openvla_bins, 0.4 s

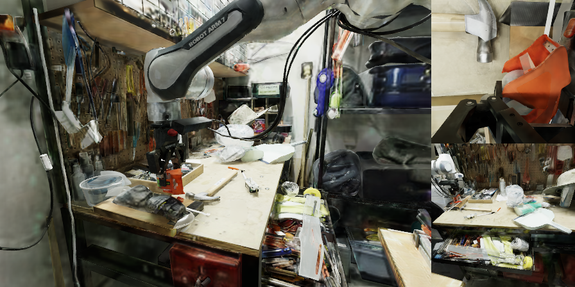R -128 104 597, 5 98 18, -45 19 -87, 61. Camera 291, -2 -98 -19

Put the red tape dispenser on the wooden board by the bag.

128 136 129 128 128 129 62
